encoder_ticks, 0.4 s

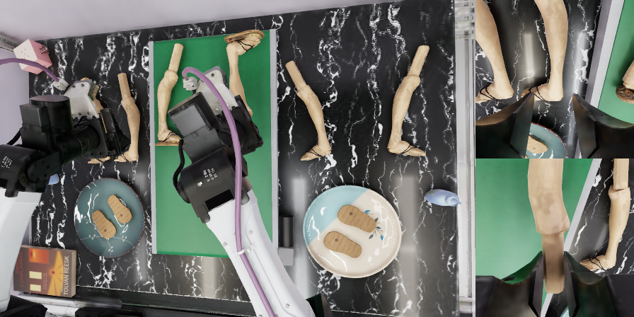R joints 26 144 143 -66 15 2, 505 -100 116, 48 -5 -88, 30 -93 21, 21. L joints -11 132 121 -59 -4 -12, 493 222 92, 35 2 -94, 4 -100 0, 46. Camera 453 -198 705, -1 20 -98, -1 -98 -20
2348,3681,3681,1301,2218,2073,21,1925,3551,3421,1380,2000,1911,46

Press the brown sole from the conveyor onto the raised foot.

2348,3695,3654,1341,2213,2071,0,1925,3551,3420,1380,2000,1911,46
